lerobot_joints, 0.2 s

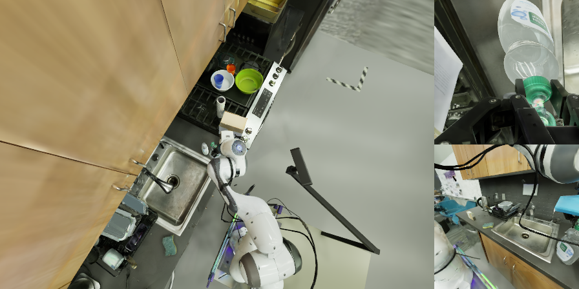R joints -9 -10 -46 -125 7 137 -39, 353 -473 388, 35 -13 -93, 37 93 1, 31. Camera 247 -208 1466, 10 -25 -96, -93 -36 0
{"j1.pos": -9.0, "j2.pos": -10.5, "j3.pos": -46.0, "j4.pos": -125.0, "j5.pos": 7.1, "j6.pos": 136.6, "j7.pos": -38.6, "grip.pos": 35}

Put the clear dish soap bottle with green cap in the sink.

{"j1.pos": -9.9, "j2.pos": -10.7, "j3.pos": -44.9, "j4.pos": -124.5, "j5.pos": 4.3, "j6.pos": 135.1, "j7.pos": -35.0, "grip.pos": 0}
